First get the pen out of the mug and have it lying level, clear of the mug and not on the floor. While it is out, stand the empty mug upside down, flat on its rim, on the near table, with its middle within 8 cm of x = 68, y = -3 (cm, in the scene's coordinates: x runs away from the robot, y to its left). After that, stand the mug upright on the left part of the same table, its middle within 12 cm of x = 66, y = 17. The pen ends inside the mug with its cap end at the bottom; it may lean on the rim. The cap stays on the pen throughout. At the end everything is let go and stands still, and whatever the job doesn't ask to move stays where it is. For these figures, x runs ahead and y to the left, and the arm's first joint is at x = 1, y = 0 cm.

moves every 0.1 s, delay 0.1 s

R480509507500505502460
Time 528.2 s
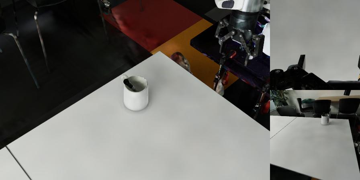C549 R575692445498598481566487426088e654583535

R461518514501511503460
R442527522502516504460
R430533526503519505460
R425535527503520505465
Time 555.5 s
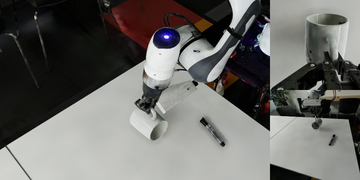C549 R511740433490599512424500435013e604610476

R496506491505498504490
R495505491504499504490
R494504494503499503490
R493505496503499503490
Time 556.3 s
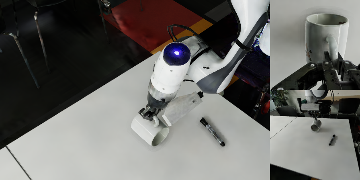C549 R513743429486598516424500435013e606613471

R493504501
R493502502
R493502502
R493502502
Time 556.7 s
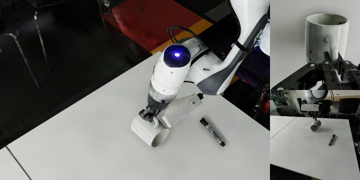C549 R512743429486598517424500435013e606614471

R494502501
R496502501
R498501500
hold
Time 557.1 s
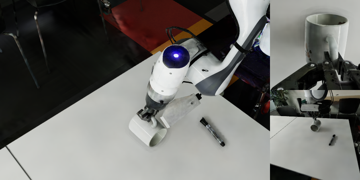C549 R511744429485597517424500435013e605615470

hold
hold
hold
R501501501500499500526
R501501501500499500526
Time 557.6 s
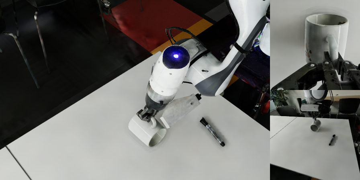C549 R511744429485597517425500434014e605615470

R501501501500499500526
R502501501500500499516
R502501500500500499507
R502501500
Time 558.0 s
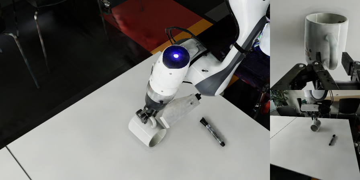C549 R510744429484597517425500434040e605615470

R502501500
R502501500
R502501500
R502501500
R502500500
R502500500
R502501499492500493500
R502502499485500486500
R501503499478500481500
R498499501474500478500
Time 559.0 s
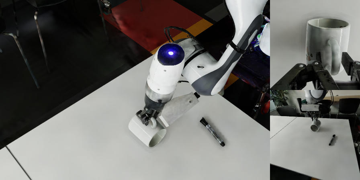C549 R512747429494599508425500434040e601615474

R499495500472501476500
R501493497471500475500
R502492493471500475500
R501495491471500475500
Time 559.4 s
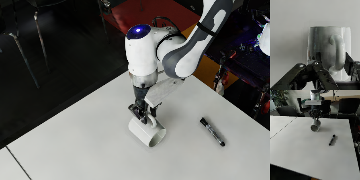C549 R512746431518596481425501434040e589617485

R499499490471500475500
R497502490470501476500
R495504490470501476500
R494504490470501475500
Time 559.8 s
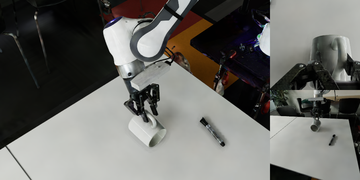C549 R514746430543577453425501433040e577626497

R493503491472501476500
R491502491473501478500
R490501492477501482500
R490500492481501485500
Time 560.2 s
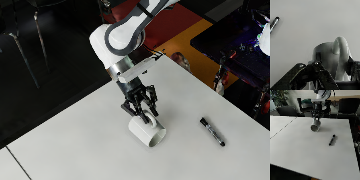C549 R514747430556555438426501433040e569639504

R491499493488501490500
R492498494493501494500
R493497495496501496500
R495496496498501497500
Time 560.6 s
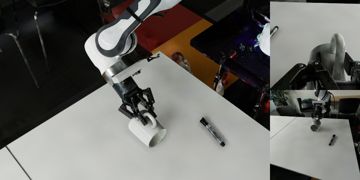C549 R512748429560544433426499433040e566649507

R496495497499502497500
R497496499499502497500
R497497500500502497500
R498498500
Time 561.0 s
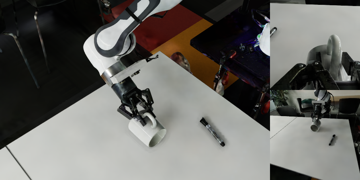C549 R512747428560543432425499433040e565651507

hold
hold
hold
hold
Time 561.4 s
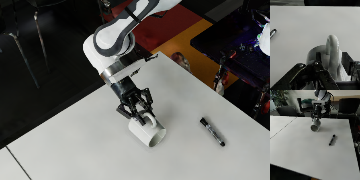C549 R511747428560542432425500434040e565652507

hold
hold
hold
R501501501500499500460
R502501501500499500460
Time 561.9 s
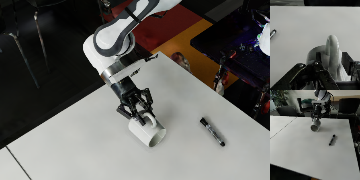C549 R511747428560542432425500434036e565652507

R502502501500499501463
R501502501500500501474
R501502501500500501484
R501502501500500501487
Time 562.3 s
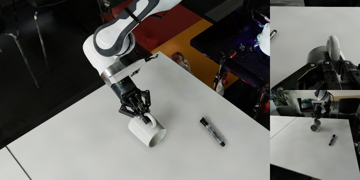C549 R511747428560542432425501434013e565651507

R505497497506500506487
R510492492511500510487
R514490487517499515490
R520488484521499519490
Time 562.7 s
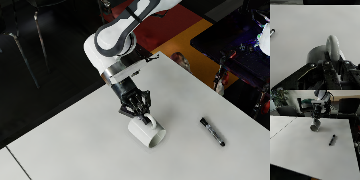C549 R511747425557547433424500435013e567646505

R524488487524498520490
R526489491526499520490
R526491496526499520490
R524493499525499520490
